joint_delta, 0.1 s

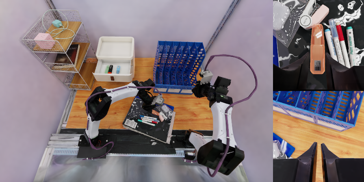R joints -21 59 51 -33 -29 -23, 294 -348 195, 78 21 -58, 26 -97 -1, 8. L joints -50 116 87 -44 45 53, 191 -83 83, -42 -62 -67, -89 42 17, 25. Camera -114 11 860, 51 2 -86, 2 -100 -1

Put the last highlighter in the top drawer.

R500500500500500500499 L503495499502506501475
